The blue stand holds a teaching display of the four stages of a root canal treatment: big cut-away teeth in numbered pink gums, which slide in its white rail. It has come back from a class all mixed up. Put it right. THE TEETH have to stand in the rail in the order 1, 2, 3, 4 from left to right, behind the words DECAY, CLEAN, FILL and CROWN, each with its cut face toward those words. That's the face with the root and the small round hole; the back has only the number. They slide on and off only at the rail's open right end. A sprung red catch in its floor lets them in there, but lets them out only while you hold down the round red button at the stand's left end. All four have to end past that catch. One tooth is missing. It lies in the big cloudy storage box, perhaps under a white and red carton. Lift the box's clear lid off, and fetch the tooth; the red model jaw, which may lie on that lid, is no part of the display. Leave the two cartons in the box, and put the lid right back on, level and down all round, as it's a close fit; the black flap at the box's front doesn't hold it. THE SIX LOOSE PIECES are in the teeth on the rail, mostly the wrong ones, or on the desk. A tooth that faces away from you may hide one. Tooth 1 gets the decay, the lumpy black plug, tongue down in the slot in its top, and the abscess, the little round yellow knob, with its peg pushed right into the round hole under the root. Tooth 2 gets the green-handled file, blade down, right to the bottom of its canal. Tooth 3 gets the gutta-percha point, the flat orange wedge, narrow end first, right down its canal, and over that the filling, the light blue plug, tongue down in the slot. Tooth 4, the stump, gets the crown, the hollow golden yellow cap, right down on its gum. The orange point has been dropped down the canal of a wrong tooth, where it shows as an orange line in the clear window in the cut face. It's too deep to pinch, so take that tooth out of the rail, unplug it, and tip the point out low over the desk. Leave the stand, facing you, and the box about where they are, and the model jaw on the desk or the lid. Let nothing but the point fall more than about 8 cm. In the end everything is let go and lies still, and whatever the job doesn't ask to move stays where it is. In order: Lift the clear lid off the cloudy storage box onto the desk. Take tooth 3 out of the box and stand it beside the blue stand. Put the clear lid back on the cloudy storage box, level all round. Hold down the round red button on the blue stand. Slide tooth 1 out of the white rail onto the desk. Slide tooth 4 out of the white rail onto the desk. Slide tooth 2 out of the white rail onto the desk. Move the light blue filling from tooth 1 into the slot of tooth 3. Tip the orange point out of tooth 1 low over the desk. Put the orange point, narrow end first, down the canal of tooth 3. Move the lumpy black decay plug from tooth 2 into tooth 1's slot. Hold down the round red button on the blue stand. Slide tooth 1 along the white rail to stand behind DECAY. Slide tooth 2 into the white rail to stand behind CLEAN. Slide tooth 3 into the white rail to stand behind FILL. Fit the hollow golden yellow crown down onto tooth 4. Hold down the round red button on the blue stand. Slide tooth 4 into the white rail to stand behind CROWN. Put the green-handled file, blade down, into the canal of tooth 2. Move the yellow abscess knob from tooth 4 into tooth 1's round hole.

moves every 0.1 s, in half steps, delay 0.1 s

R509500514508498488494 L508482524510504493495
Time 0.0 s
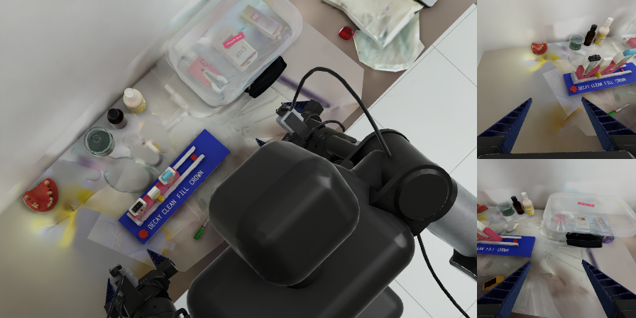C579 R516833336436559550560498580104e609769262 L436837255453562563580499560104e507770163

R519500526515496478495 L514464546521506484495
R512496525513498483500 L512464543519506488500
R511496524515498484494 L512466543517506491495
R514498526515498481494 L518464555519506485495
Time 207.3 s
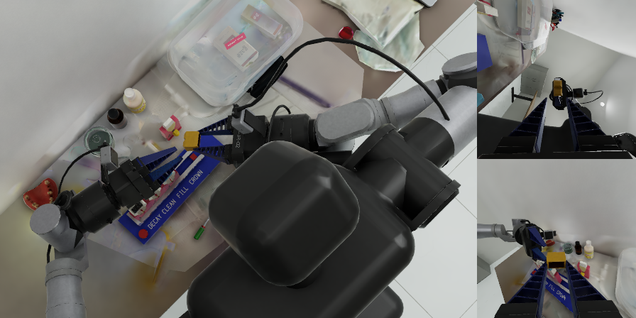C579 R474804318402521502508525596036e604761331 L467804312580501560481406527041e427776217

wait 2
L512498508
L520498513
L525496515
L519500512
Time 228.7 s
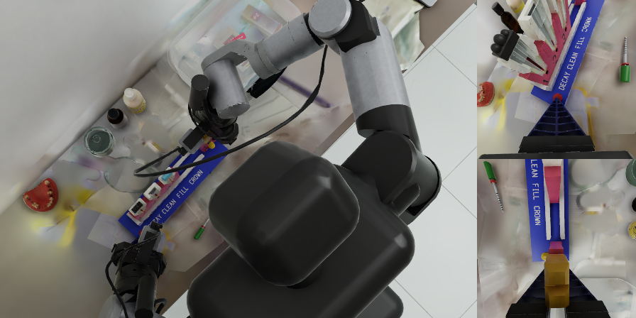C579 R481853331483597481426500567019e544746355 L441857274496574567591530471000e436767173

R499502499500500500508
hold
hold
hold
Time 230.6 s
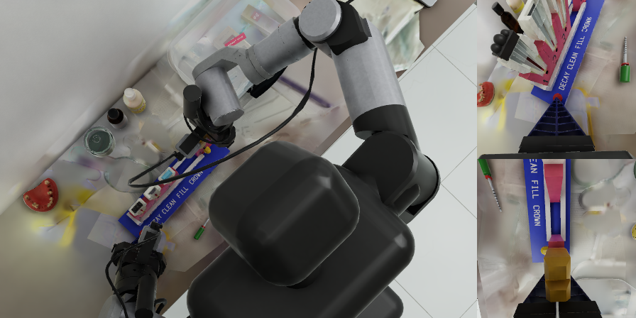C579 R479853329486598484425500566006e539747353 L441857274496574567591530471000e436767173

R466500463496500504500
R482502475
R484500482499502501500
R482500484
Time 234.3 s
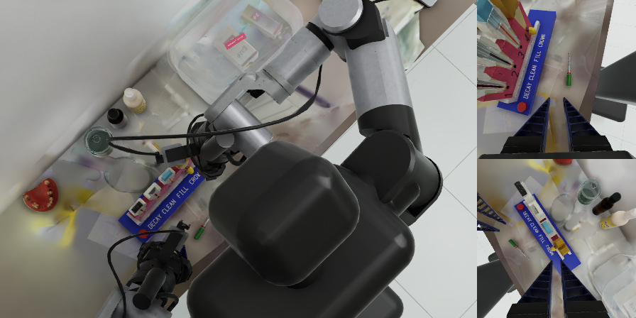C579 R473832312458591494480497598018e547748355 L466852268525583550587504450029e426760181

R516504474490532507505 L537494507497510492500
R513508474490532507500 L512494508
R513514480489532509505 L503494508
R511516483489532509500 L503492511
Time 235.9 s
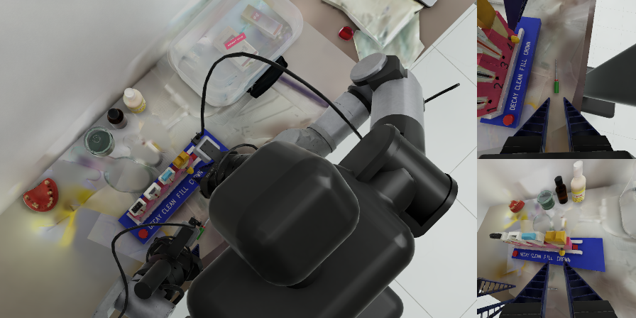C579 R473842307434572518554530578029e569779336 L471851269530583548584500446029e424761185

R509514511497512503500
R509516511499512504500e525514479
R509514505499508501500
R510512504
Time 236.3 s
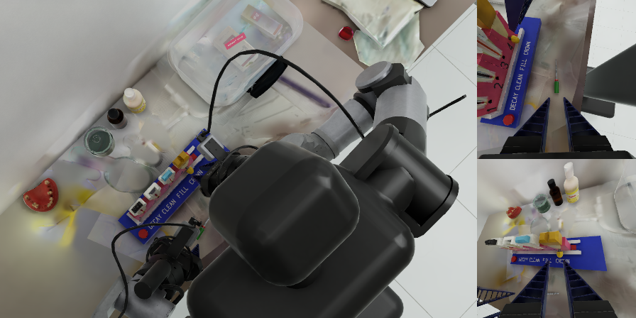C579 R473843308432570522559534574029e571781334 L471851269530583548584500446029e424761185

R507508504
R509508503
R509506503
R509506503
R506506503
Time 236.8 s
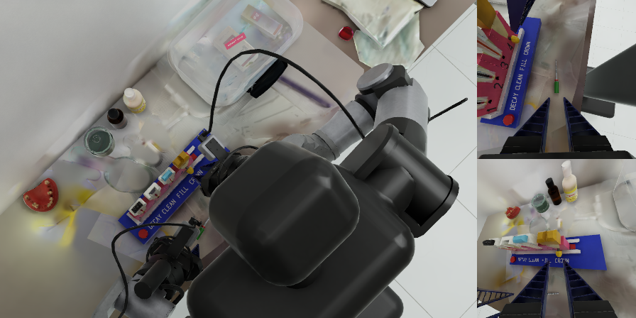C579 R474844308432570522559534573029e572781333 L471851269530583548584500446029e424761185

R504504501
R504502501
hold
hold
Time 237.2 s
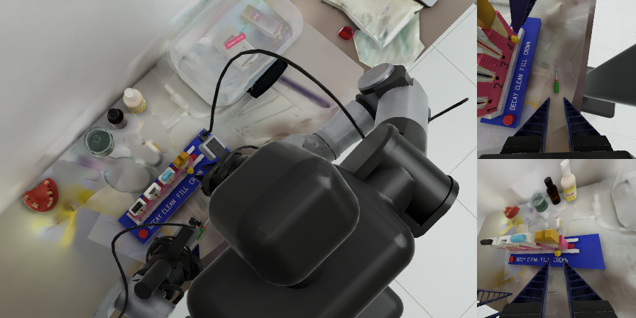C579 R474844309433571522559533573029e572781333 L471851269530583548584500446029e425762185

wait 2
R493514502503500506500 L506514508
R487524502506502508500 L510526515
R492530500506502505500 L510528515
R493516499 L505518507
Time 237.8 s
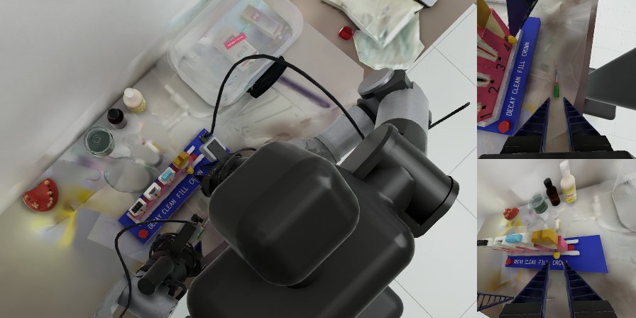C579 R472848309430567525559533574029e572783331 L473855271530583548585500447029e426765187

R493512502 L503514506
R487510502 L505516507
R486508503 L505516507
R486506503 L504512504
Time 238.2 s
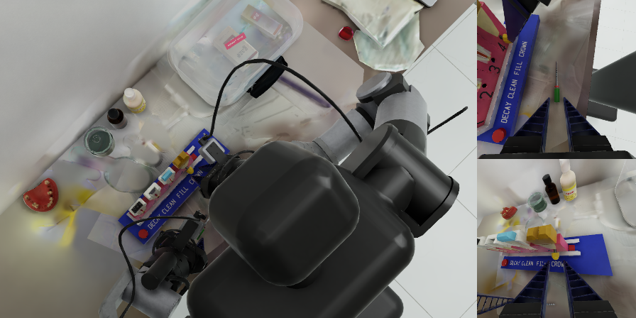C579 R471850309431567525559533574029e572784329 L473858273530583548585500447029e427768189

R487504505 L504510504
R487504505 L504510504
R489502503 L501508501
R489502503 L501508501500502500494
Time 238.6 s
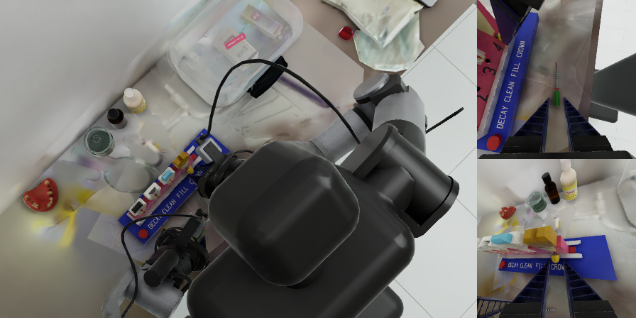C579 R470852310431567525559533574029e570784329 L474859274530583548585500447029e428770190

R489502503 L503508503500502500494
R490500502500498503494 L503506503500500500488
R493498502500498503494 L503502500500500500488
R496498504501500501488 L500502497500500500489
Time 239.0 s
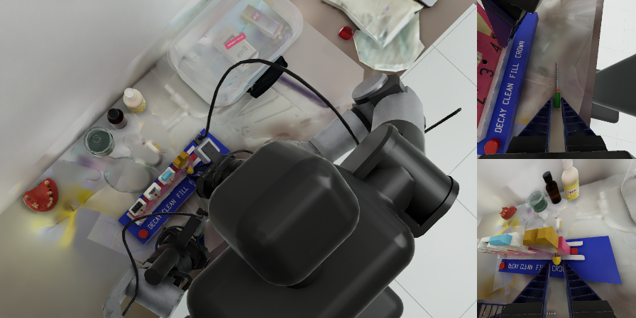C579 R469852310430567525558534574024e570785329 L474860275530583548584500446015e428771190

R497498503501500501488 L500502497500500500492
R497498503501500501489 L500500497500500500493
R499498501500500500491 L500500497500500500494
R497498500500500500491 L500500497500500500495
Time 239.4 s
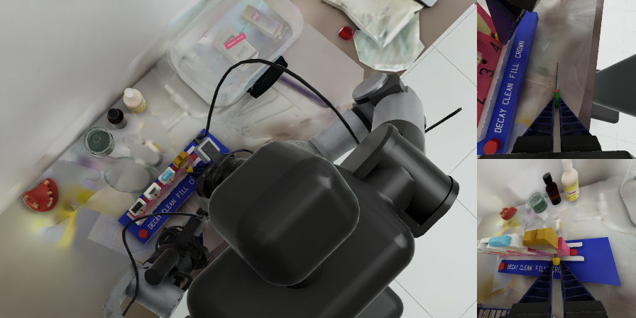C579 R469852310430567525558533574015e570784329 L474860275530583548584500446011e428771190

R497498500500500500495 L500500497500500500504
R499498501500500500495
R500498500500500500495
R500500500500500500504
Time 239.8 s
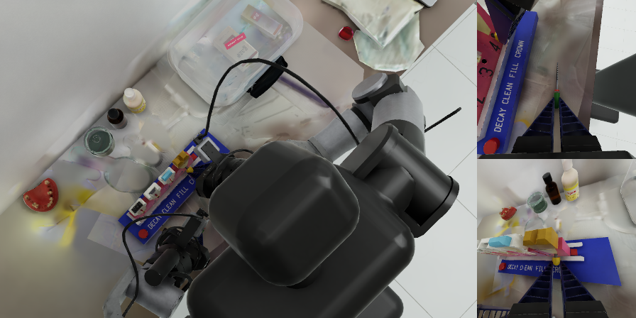C579 R469852310430567525558533574015e570784329 L474860274530583547585500447011e427769190

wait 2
L500474500499498499500
L499446499497496497500
L493430499491488492500
L488428495485480489500
L489448498490486493500
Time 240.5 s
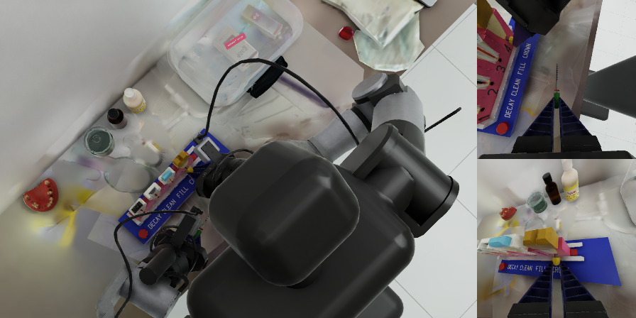C579 R469852310430567525558533574015e570784329 L472849272530585544589492455011e424764189

L487448499488484492500
L480438495483474487500
L485454502493484493500
L482460502491484495500
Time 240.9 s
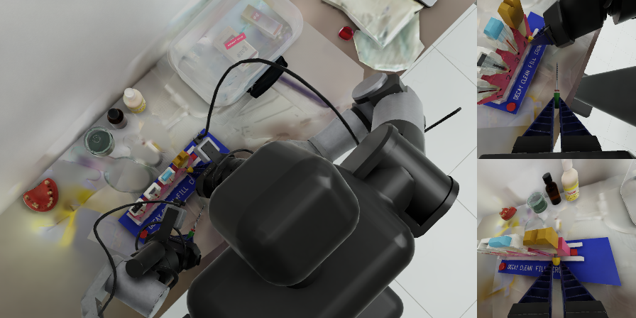C579 R469852310430567525558533574015e570784329 L469839271530587540593483468011e420757189

L477448498484474488500
L465440506484470488500
L463446504484470491500
L462450506484470491500e490472502
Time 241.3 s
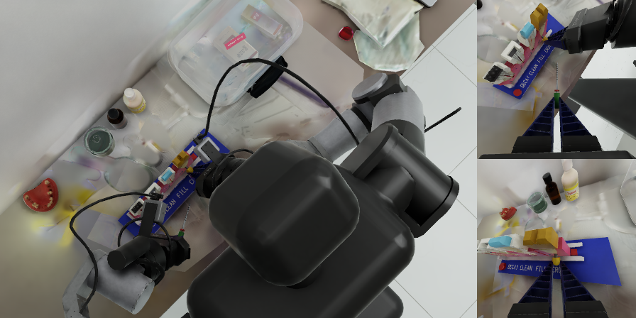C579 R469852310430567525558533574015e570784329 L463829270530589535595471492011e417751190

L463454507485470489500
L458460510485468489500
L456462509485468489500
L455466510485466489500
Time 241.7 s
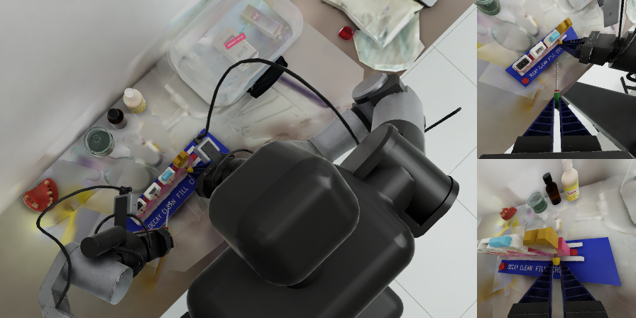C579 R469852310430567525558533574015e570784329 L456820271530590531591463518011e416745190

L454470512486466492500
L454474512486468492500
L455476513487468491500
L455480513485466489500
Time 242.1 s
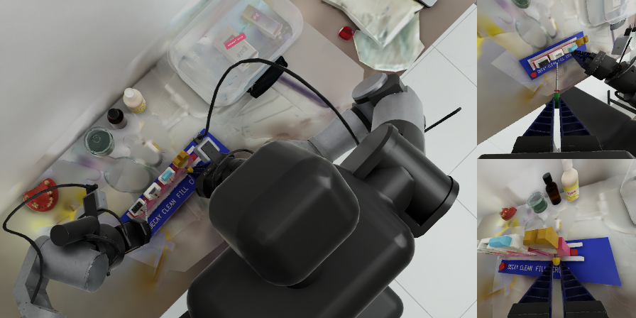C579 R469852310430567525558533574015e570784329 L446814272530592527579460547011e414742192

L455482513485466489500
L458486516487466488500
L461488516487466488500
L462490514487466488500
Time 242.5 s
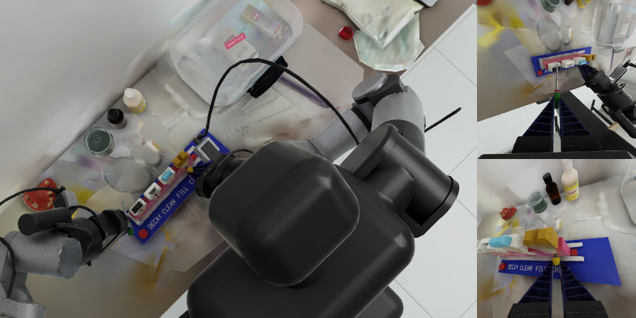C579 R469852310430567525558533574015e570784329 L439812274531592525563461567011e414741194

L464492516488468486500
L467494515487468485500e498518520
L469496515487468485500
R507502493 L474496517488468483500
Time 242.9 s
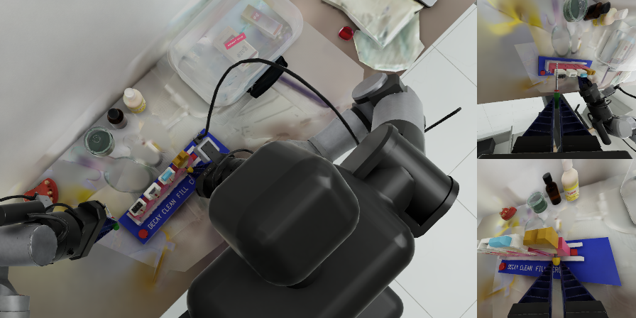C579 R469852310430567525558533574015e570785329 L432811276534591523541463583011e413743198

R515504487 L474498517487468482500
R513506474 L479502516485470481500
R509506470 L482502516485470481500
R486502457494500495500 L485502516486470479500
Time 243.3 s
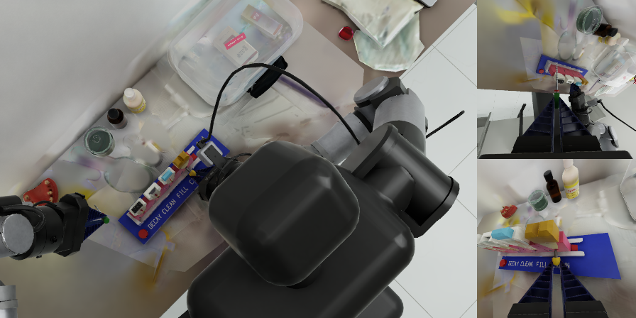C579 R470852307429566525558533575015e569786327 L427812279541588522516469594011e413746203

R468500452491500492500 L488502516486472476500
R452492452493500493500 L496502516486474476500
R455496458495500493500e446524464 L498502517488474475500
R453494454494500495500e449522461 L505500515488476472500
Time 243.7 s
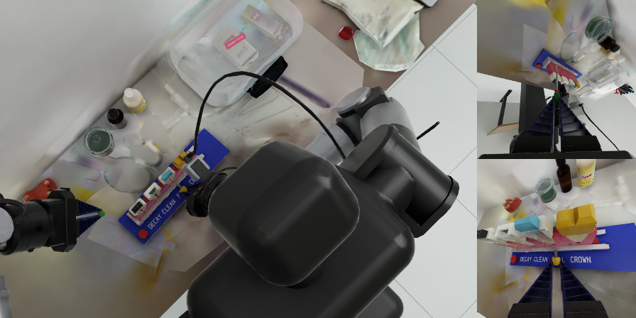C579 R462852296433571521559534573015e560790322 L425812282552583523493478597011e413749208

R457498455493502490500 L506500514486478471500
R459498459494500492500 L512496514488482472500
R463496469496500496500 L513494509491486475500
R475500474497502494500 L512494508495490479500
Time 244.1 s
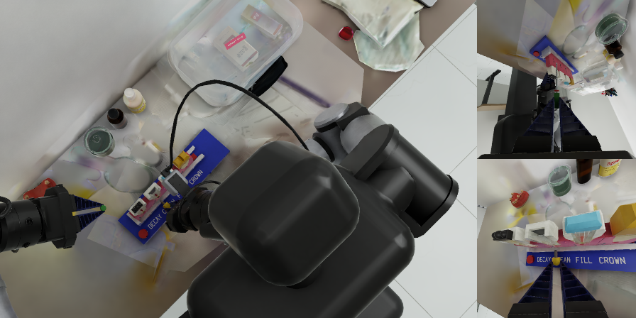C579 R454852287437576517561535571015e550792315 L428812284564573523476490597011e413752213

R485498486 L506498505497494489500
R488498489 L507496504497496489500
R488500489500500497500 L512494505498498487500
R487500485 L510496504497498489500
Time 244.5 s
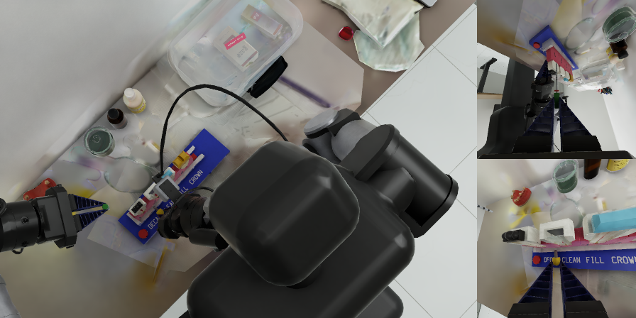C579 R451851284439577517562534570015e545793313 L429811284570568524472495596011e414753215

R488500489499500499500 L509494503498498490500
R493500490e479492505 L507494504498498493500e496492504
R493498493499500499500e479492508 L507496504498498493500e496490504
R493500493 L503498503498498496500
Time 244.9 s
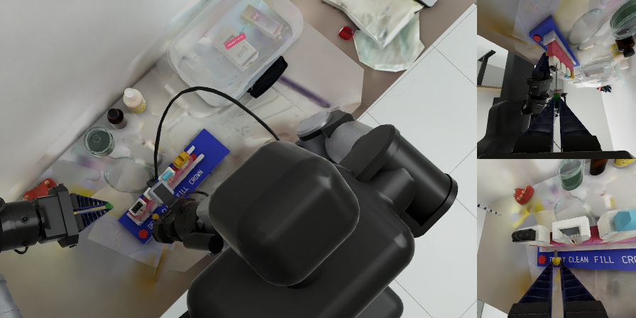C579 R449851282439578516563535570015e542792312 L431810284573564524471498596011e414754217

R493500493500500497500 L503498503500498494500
R496500496 L503496503
R497500497 L503498503
R497500497e486492512 L506496503500500497500
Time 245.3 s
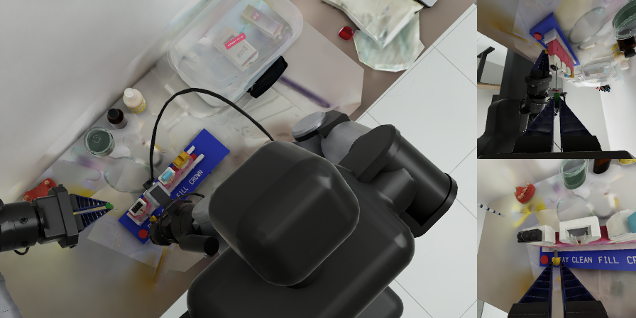C579 R448851281440579516563534570015e540792312 L431810284574563524470499595011e414753217

Re486492512 L506496503
L503498503
R504504504
R503504503 L503498503
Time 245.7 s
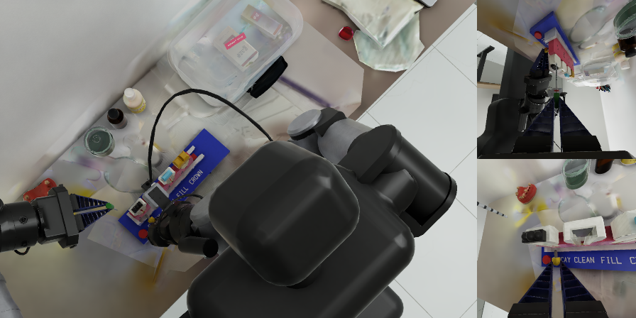C579 R447851280440578515563534570015e538791313 L431810284575562524469500595011e414753217

R503502500
hold
hold
hold
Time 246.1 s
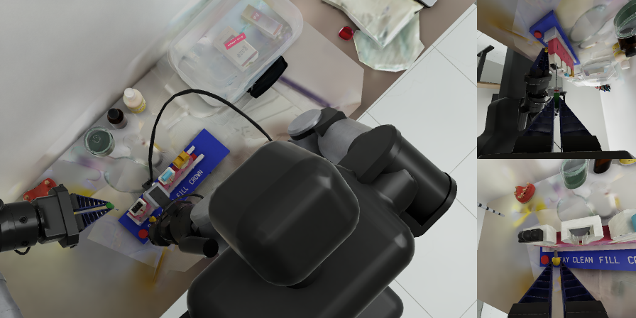C579 R448851281440579516563534570015e538791313 L431810284575562524470500595011e414753217

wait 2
R497500503499504499500
R493500505497508497500
R489498506497506497500
R490498507
R493498507e485488513
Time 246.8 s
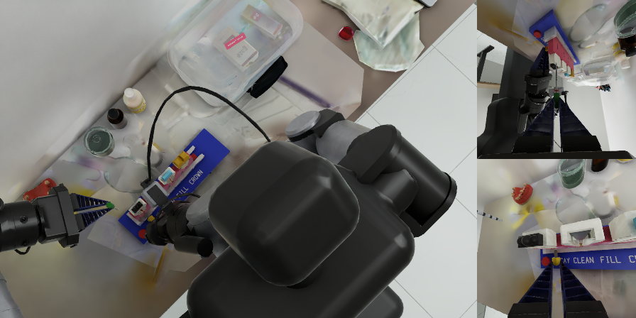C579 R447851282442580517566534567015e537790312 L431810284575562524470500595011e414753218

R496500504e485488516
R497502509
R497504506
R497504503
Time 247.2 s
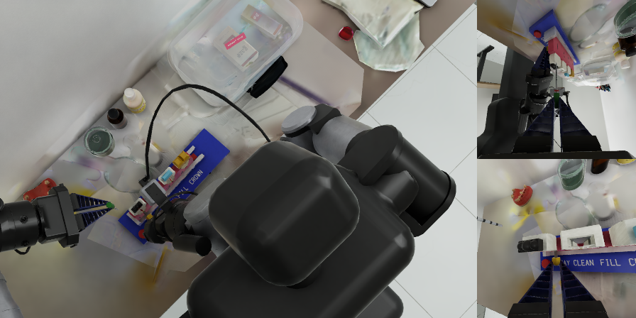C579 R446851282442580517566534567015e535789314 L431810284575562524470500595011e414753218

R496502502
R496500499e486490509
R496500502e485488513
R496498504
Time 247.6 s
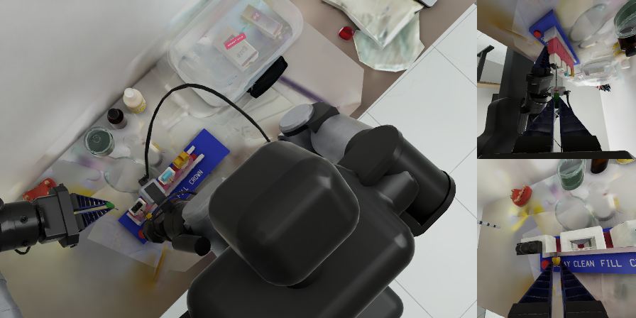C579 R445851282442580517566534567015e534788315 L431810284575562524470500595011e414753218

R497500503
hold
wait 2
R496500504
R493500507
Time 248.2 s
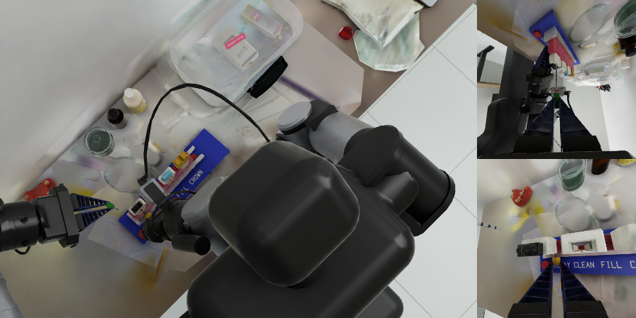C579 R445851283442580517566534567015e533787316 L431810284575562524470500595011e414753218

R492500509
R490502510
R493502507
R497500503501500501514e490492507
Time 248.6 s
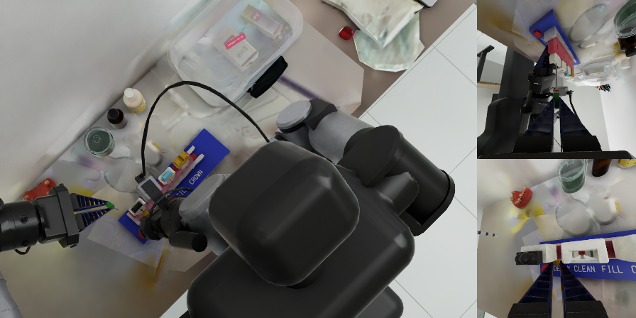C579 R444851284442580517566534567017e532787317 L431810284575562524470500595011e414753218

R500500500500500500511e490492507
R500500500501498499506
hold
hold
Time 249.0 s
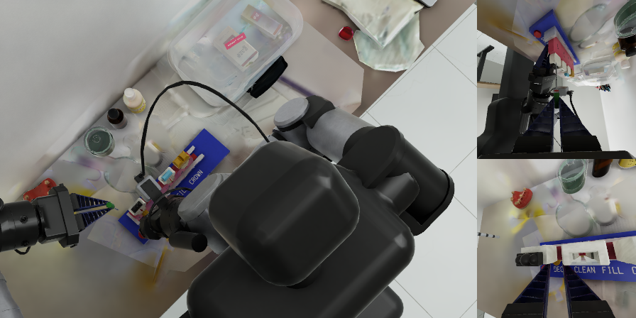C579 R444851284442580517566534567025e531786318 L431810284575562524470500595011e414753218

hold
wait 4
R508498494
R517496488
R518498484
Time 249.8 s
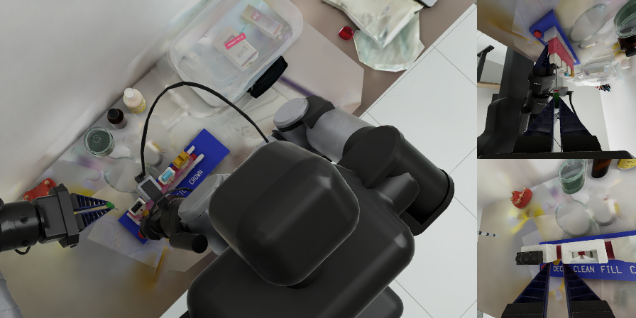C579 R445851283442580517566533567025e531786317 L431810284575562524470500595011e414753218

R519500485
R514500491500500500494
R507500495500500500494
R504502501500500500488
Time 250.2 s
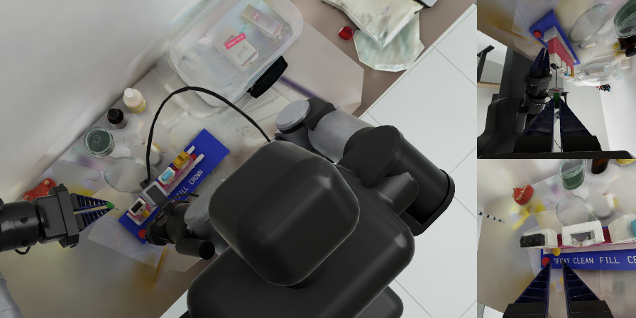C579 R447851281442580517566533567018e532787317 L431810284575562524470500595011e414753218

R503502500500500500489
R501502501500500500491
R501500499499500501495
R501500499
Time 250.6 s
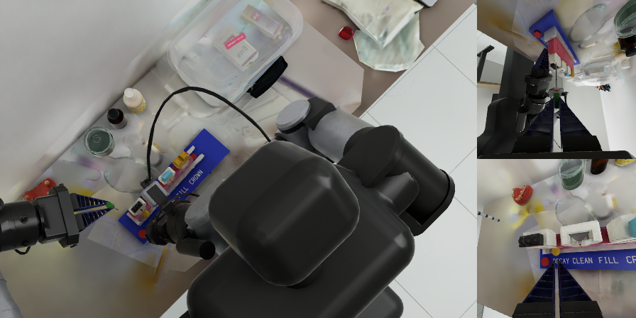C579 R447851281442580517566534567004e533787317 L431810284575562524470500595011e414753218

hold
hold
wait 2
R496500504
R493500507
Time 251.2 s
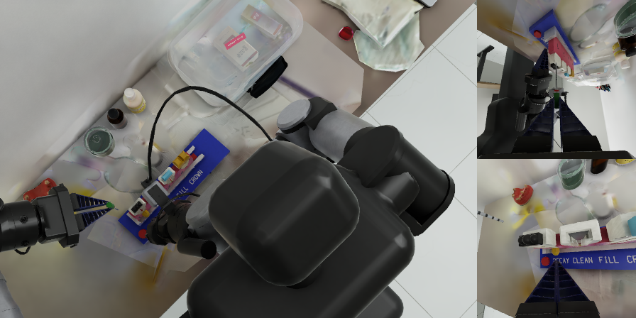C579 R447851281442580516566534567003e533787317 L431810284575562524470500595011e414753218

R490500510
R489500512e485488510 Le496486502
R492500509e485486510 Le496484502
R496498507 L494504497
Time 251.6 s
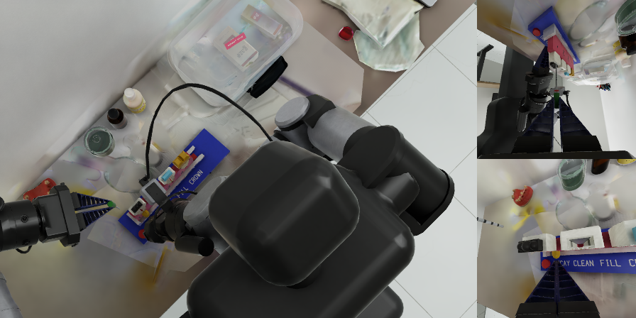C579 R446851283442580516566534567003e532786318 L431810284575562524470500595011e414752218

R500500503
hold
R500498500
hold
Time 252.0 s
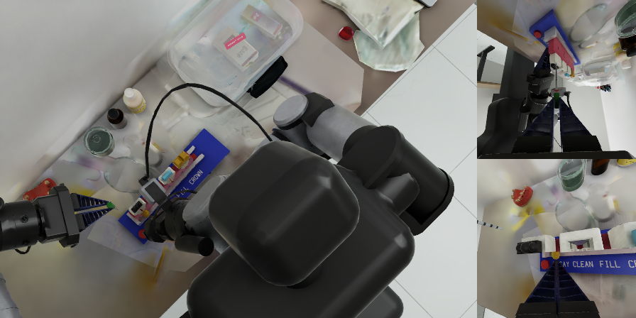C579 R446851283442580516566534567003e531785319 L431810284575562524470500595011e414752218

R505498494
R512500490e493496502
R535488500499500499508e512496519
R553472516501500499508 Le496488499
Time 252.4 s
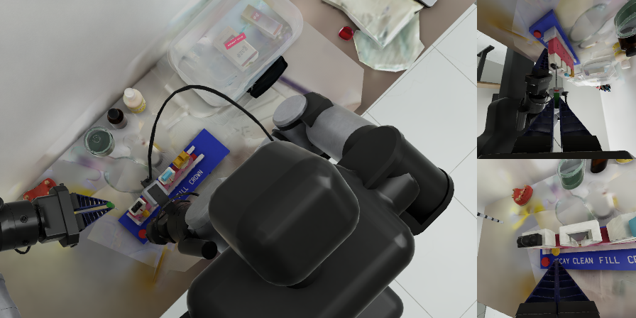C579 R451849283442580517566534567007e533785321 L431810285575561524470500595011e413751218

R537480510 Le496486499
R534486513500500500507 L510498507
R549486532500500500507 L522492520
R557486536 L528492523
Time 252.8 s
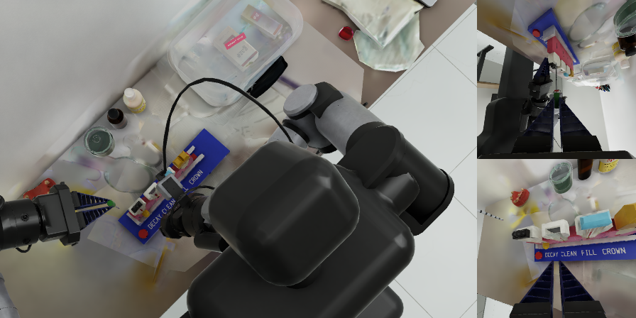C579 R458846287442580517566533567016e539784326 L433809286575562524469500595011e413750218

R555484532500500500507 L528492523
R556482533500500500507 L532494521
R555484535e565490527 L530496520
R551484531499500499507e564490522 L532500516
